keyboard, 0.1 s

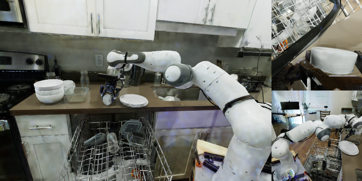R -172 391 836, -13 93 -36, -94 0 35, 73. Camera 419, 2 34 94, 100 -6 0

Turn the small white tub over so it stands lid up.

> x40
